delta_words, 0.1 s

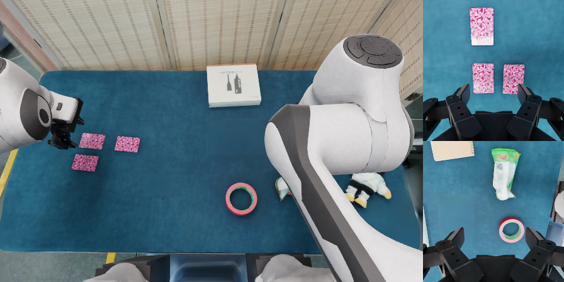R 195 580 211, 0 100 -2, 7 -2 -100, 85. L -439 725 311, 1 100 1, -10 1 -99, 68. Camera 882, -2 93 36, 100 2 0

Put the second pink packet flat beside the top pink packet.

L left 2 down 2 away 2 tipaway 0
